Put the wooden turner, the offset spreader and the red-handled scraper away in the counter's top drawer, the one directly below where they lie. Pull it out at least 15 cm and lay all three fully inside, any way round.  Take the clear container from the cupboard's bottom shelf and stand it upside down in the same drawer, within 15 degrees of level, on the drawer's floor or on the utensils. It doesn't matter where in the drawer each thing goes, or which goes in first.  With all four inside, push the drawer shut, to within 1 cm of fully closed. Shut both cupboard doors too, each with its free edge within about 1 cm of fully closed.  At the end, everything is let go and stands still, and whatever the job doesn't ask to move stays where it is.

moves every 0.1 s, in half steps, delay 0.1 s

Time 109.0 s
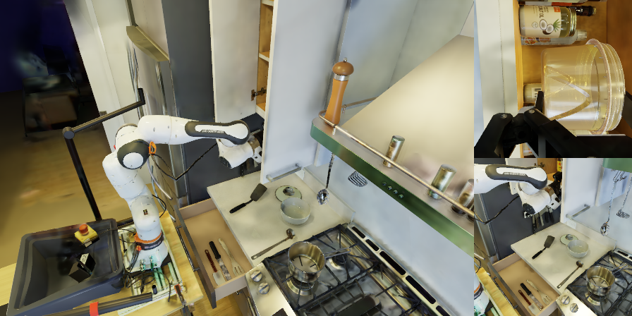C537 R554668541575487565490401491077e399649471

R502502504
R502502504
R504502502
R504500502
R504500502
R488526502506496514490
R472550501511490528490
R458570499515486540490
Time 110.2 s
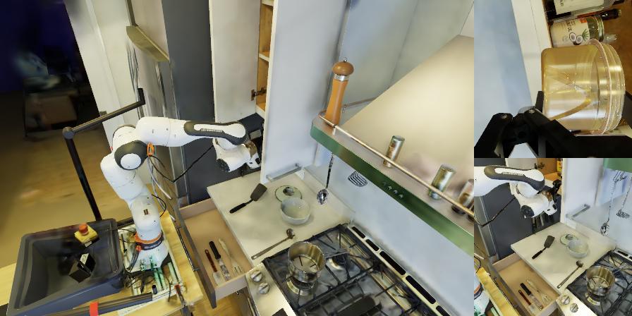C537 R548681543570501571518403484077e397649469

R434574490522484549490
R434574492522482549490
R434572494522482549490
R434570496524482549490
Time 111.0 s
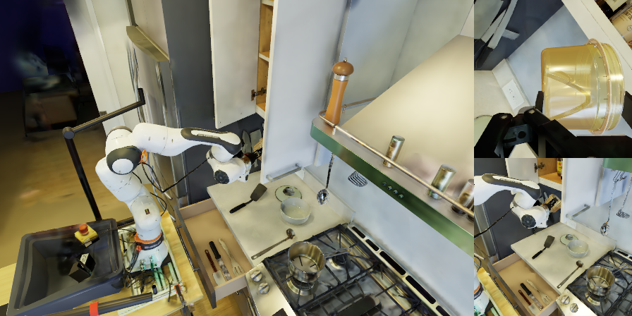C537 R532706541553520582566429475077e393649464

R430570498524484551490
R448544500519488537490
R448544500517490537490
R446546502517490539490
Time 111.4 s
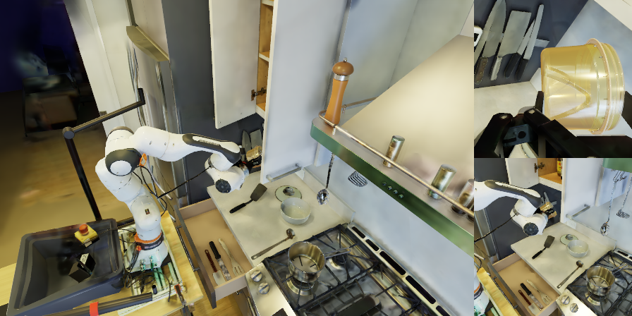C537 R524717540542524587582449474077e393649463

R456536503513490530490
R452544502513492534490
R450550502515492538490
R458542503513492534490
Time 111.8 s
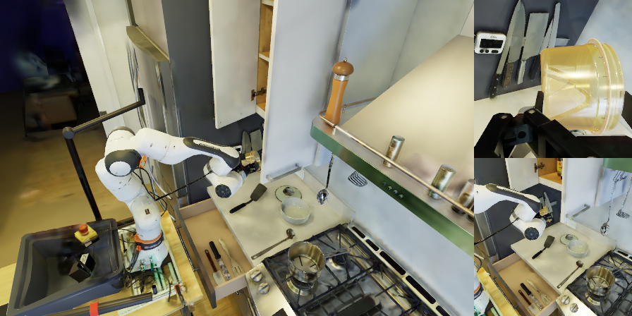C537 R516725541534527590591465476077e393649463

R454550503513492536490
R452556502511492540490
R458548503511494534490
R454552503509496536490
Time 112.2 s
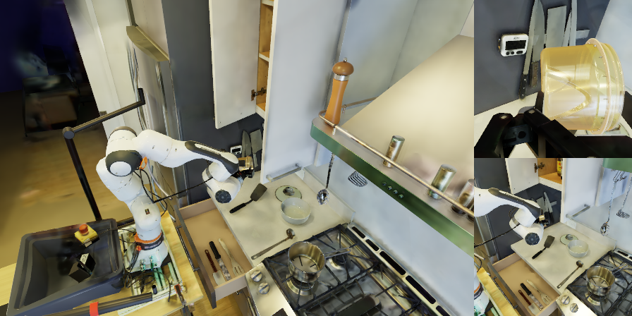C537 R509734541526529592596484478077e394649463

R450556504509496538490
R456548505509496534490
R452552504507496536490
R450556504507496540490
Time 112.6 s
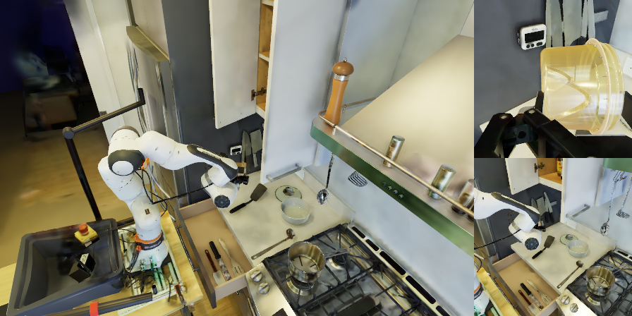C537 R501743542519532593598502479077e396649464

R454550505507496536490
R450552506505498538490
R448556506505498540490
R452550508505498536490
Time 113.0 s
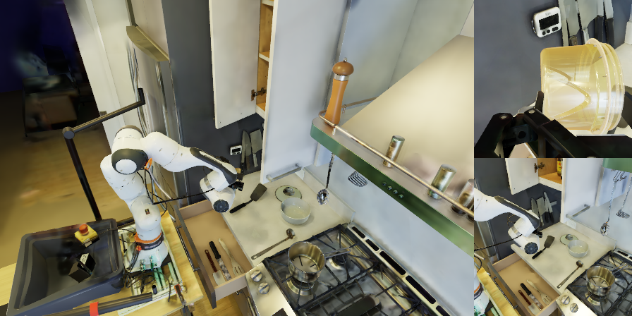C537 R493752542511534593596521481077e399649465

R448554508503498538490
R446556510501500540490
R450552510501500536490
R446554512499500538490
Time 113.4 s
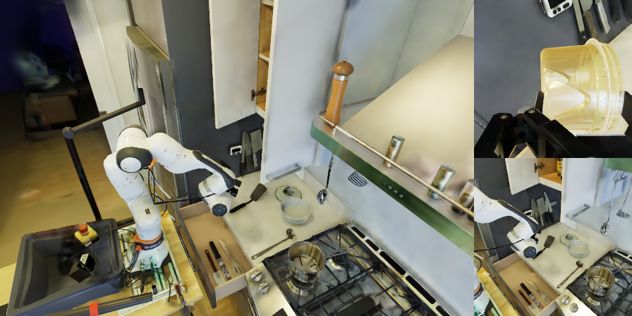C537 R485762543504537593590538481077e402649468

R444556512499500538490
R446554512499500536490
R444556514497500538490
R441558516495500538490
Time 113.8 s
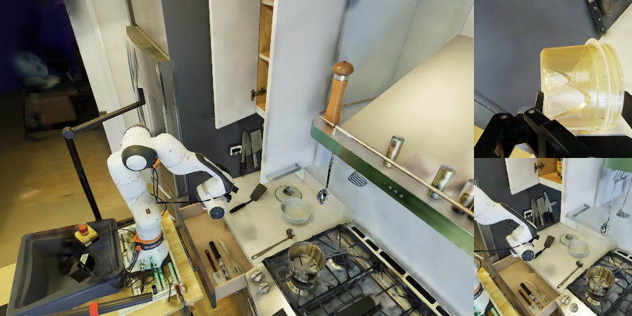C537 R476771544497540592582554479077e406650470

R443556518495500536490
R441558518495500538490
R441560518495502538490
R447556518495502536490
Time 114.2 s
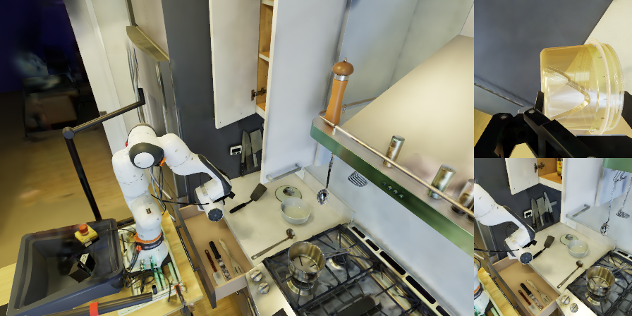C537 R466781545489543589571567477077e411651474

R447558520495504538490
R447560522495504538490
R451556522497506536490
R449560524497506538490
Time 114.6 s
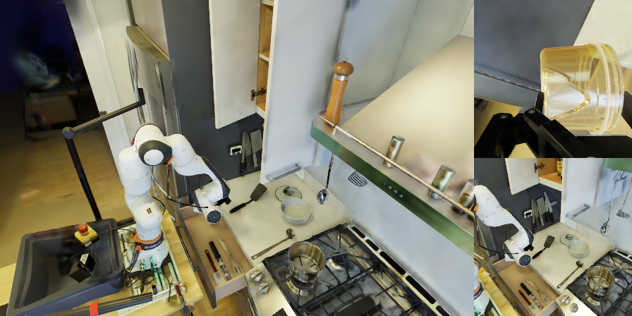C537 R455790546479546587557577473077e417653480

R449562524495506538490
R455560525495506536490
R457564527495508536490
R459568529495508536490
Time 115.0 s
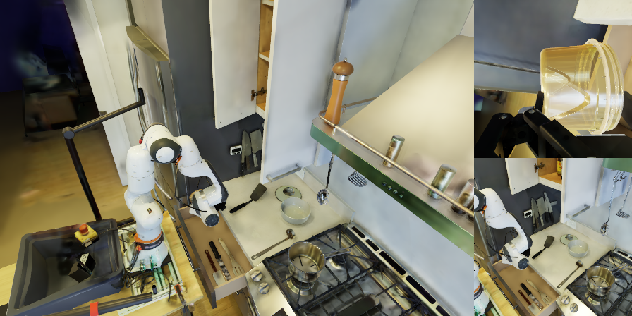C537 R445799547471545584542585468077e424656487

R461570529495508534490
R469580529497506530490
R477588527497506526490
R483596527499506524490
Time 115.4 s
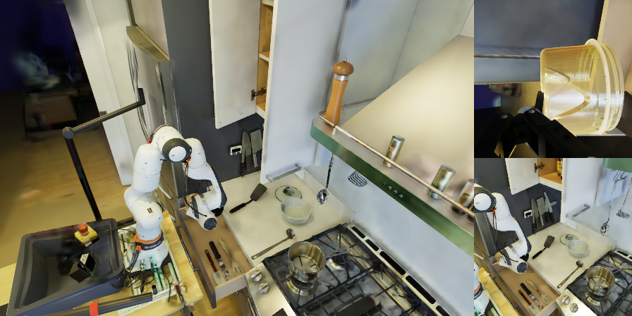C537 R436809549464544582527589464077e432663495

R493580524499508518490
R503586522502508510490
R511592520504508504490
R517600519506506500490
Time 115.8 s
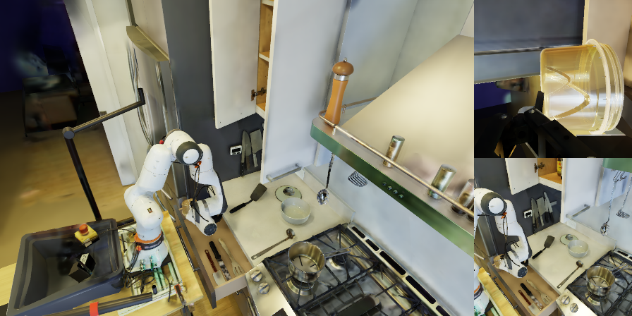C537 R431820549459543581517590461077e442673504

R517584517506506498490
R520590515508506496490
R522594515508508494490
R522600513508508494490
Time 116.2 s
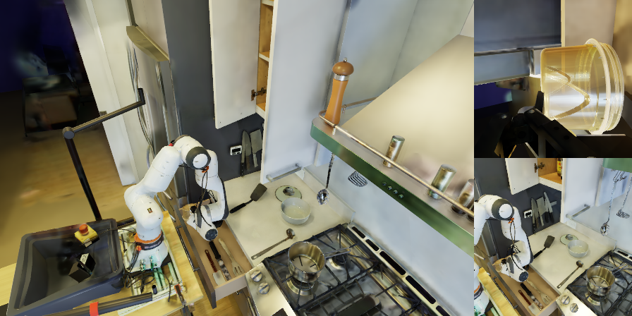C537 R430832550458543580515590460077e449685510

R522586513508508494490
R522582513508508494490
R522574513508508492490
R522566513508508492490
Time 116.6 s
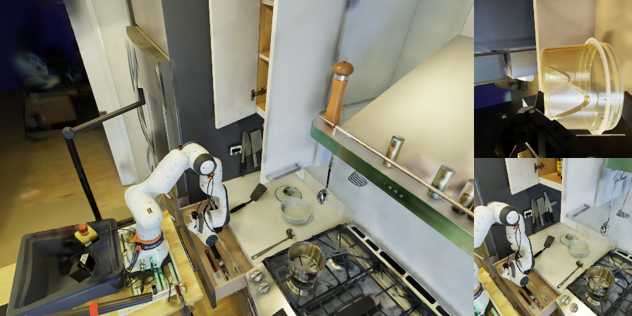C537 R430844550458542580515590460077e455696513

R520554513508508492490
R522546513508508492490
R522540513508508492490
R522534513508508492490
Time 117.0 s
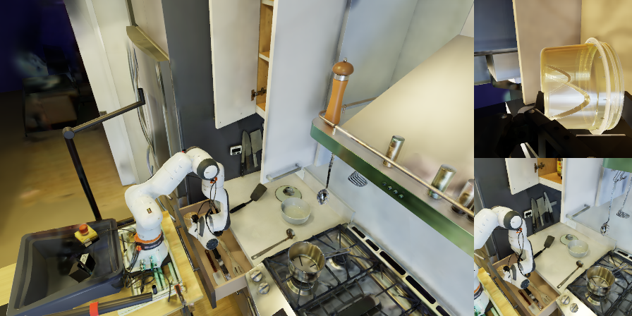C537 R430851550458542580515590460077e457704515

R522530511508508492490
R522526511508510492490
R522518511508510492490
R522512511508510492490
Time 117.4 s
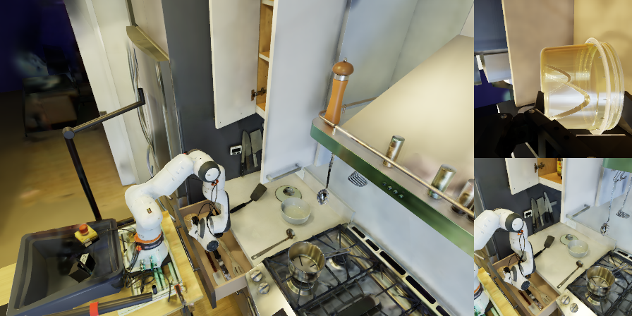C537 R430854550457542580515591461077e458707515

R522512509506508492514
R524510509506508492512
R524510509506508490512
R520510507504508492506
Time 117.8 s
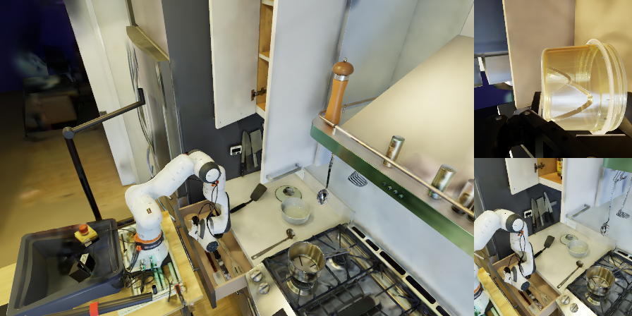C537 R431855551459541581515591462086e459708515

R510506504504506496500
R504502502
hold
hold
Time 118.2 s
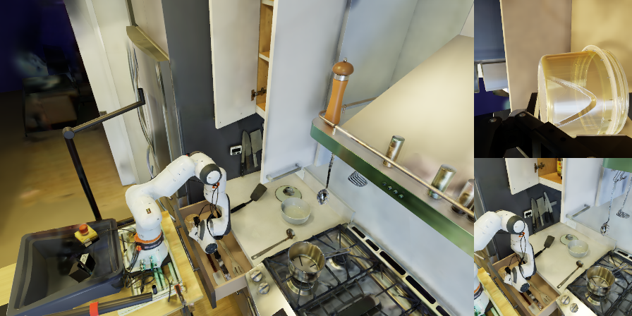C537 R433856551462541583516591463089e460710514

R498496502
R498496502
R498496500
R500502496
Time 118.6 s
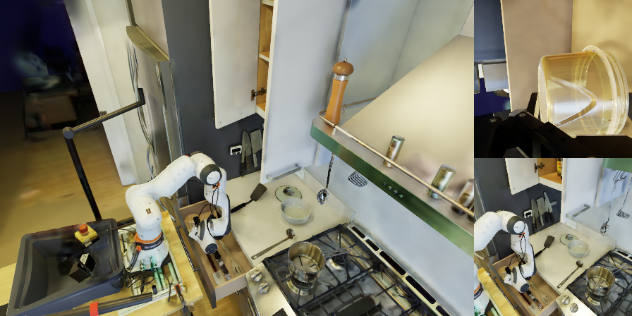C537 R433856551462540584516592463089e460710514

R502506492
R502508492
R502508492
R502508492
R502508492
R502506492
R502506492
R502504494
R502502496
hold
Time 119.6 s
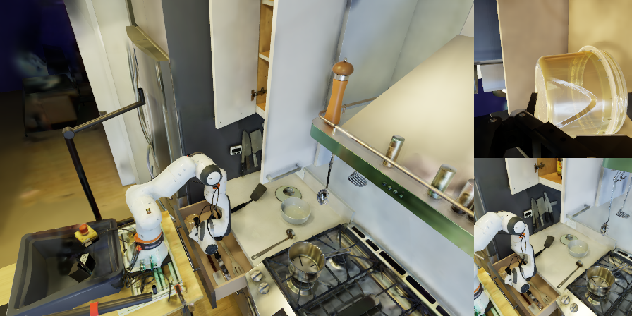C537 R433857551463541583516591463089e461711514

hold
hold
R496498500
R496498500
R496498500
R496498500
R496498500
R496498500
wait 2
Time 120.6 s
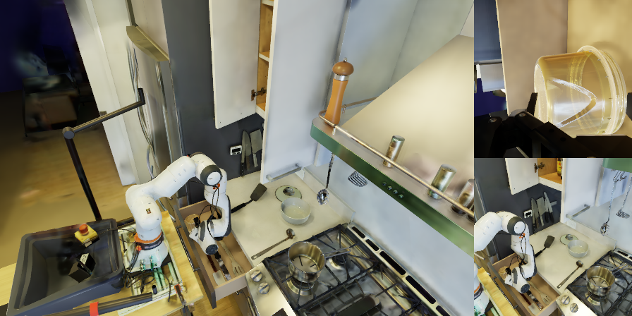C537 R433857550462541583516591463089e461711514

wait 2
R509496480
R519494461
R530490445
R536486437
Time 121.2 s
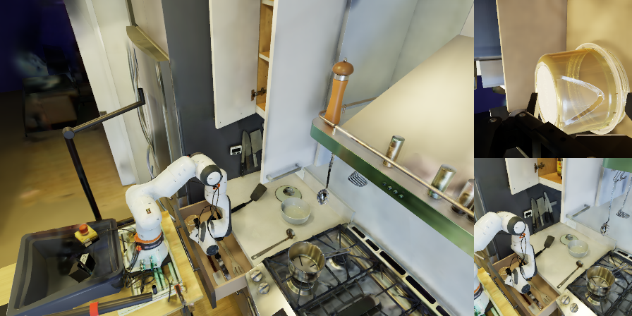C537 R434857548461541583517591463089e461711513

R542450427
R545416421
R547380417492502496500
R549356420484502491500
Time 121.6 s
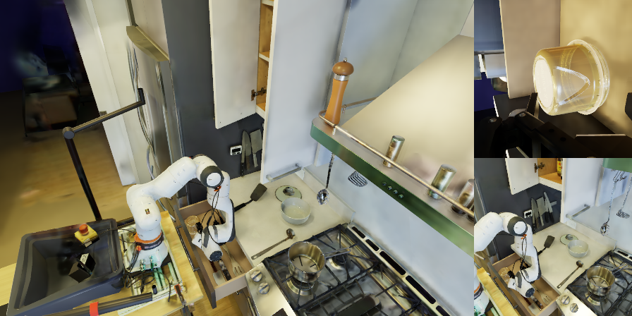C537 R439853536460540582517591463089e463708508

R550342424470502487460
R534374451474502489460
R528374453466502485460
R520382439459500483460
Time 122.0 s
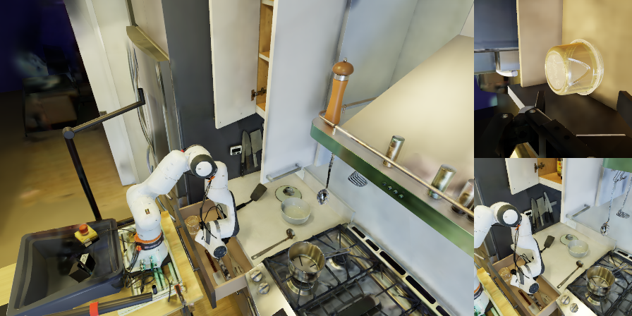C537 R447837524463550578522587456071e456688501

R523380417451498480460
R521390413455502481460
R517402416463506481460
R511420420471508481463
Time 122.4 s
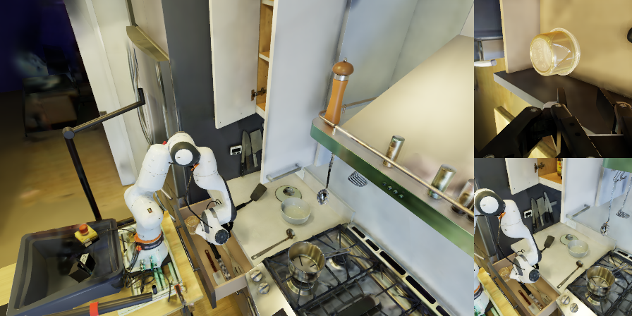C537 R451825511465569563532572439033e440668495

R502444440478506485472
R500462438480506487482
R498474432480506489491
R501480418478506487500
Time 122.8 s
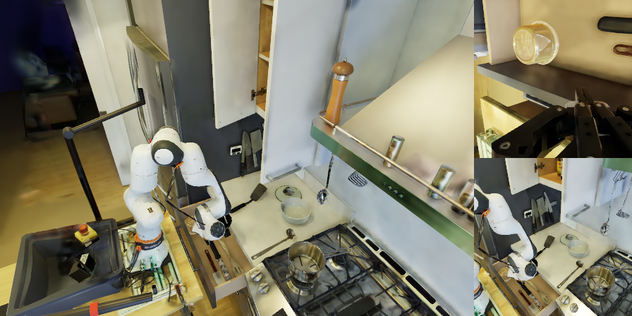C537 R452818499470578555536562431000e428658484

R502482436484506489500
R504484434486508490500
R504486428486508488500
R505490414482508487500
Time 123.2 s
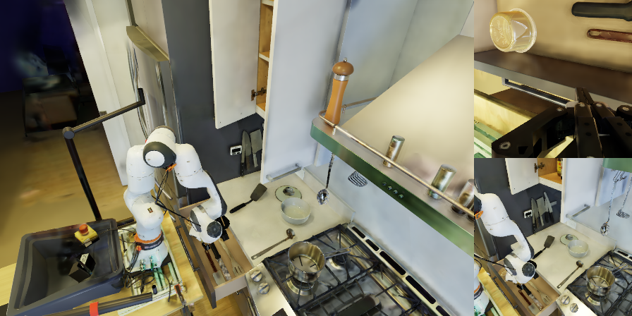C537 R451817488473584547539554426000e424655479

R506488434488508488500
R506488434488510488500
R506490428486508488500
R507492416484508485500
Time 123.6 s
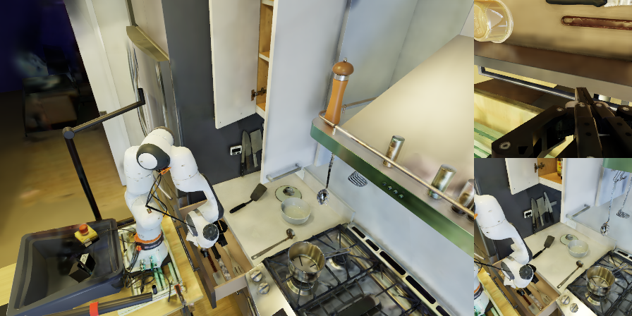C537 R450818475476588540541547422000e422654474

R508492434488508488500
R508500434486508488500
R506512430484508485500
R506516434484504485500
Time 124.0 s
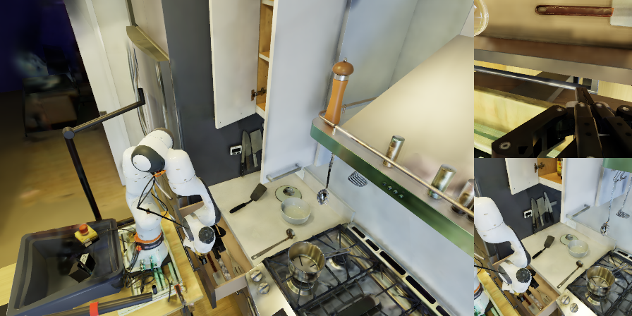C537 R450818464480592534542539418000e421653471

R500536436484504485500
R498556438482504487500
R500550450484502491500
R499558458484500497500
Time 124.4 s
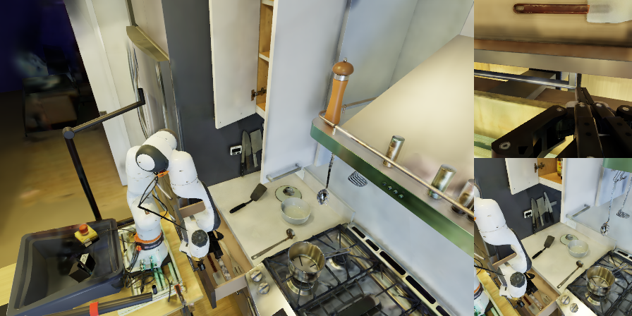C537 R450822457487595529543532415000e426655473

R507560466488500498500
R513548476490502498500
R513548478492502498500
R515544482494502498500
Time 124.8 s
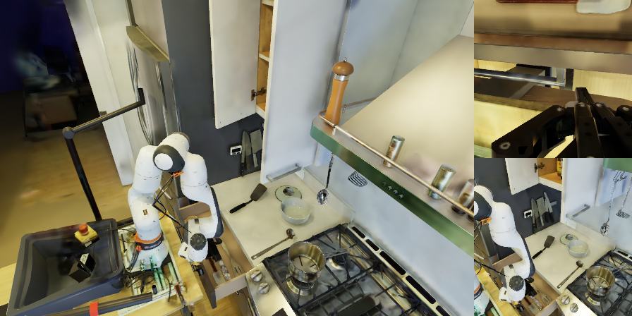C537 R448829454487596525544528414000e437661479

R516542489
R514532490
R514528494
R514526496
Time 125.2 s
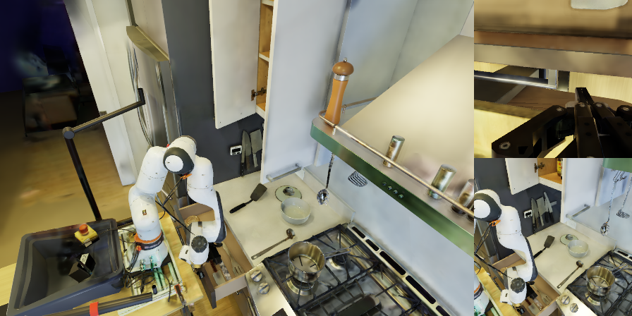C537 R448834452486596523544527414000e444666482

R516526499500504496500
R514526498500504496500
R514526496500504496500
R514524496500504496500
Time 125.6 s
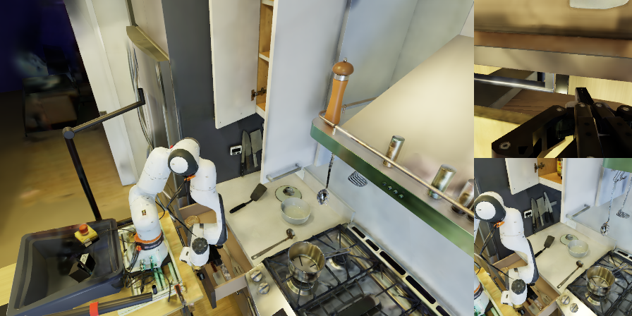C537 R448837452486596523544527414000e447669483

R514518496500504496500e522522509
R514514498500506494500e514516508
R514510498498506494500
R514506498498504494500
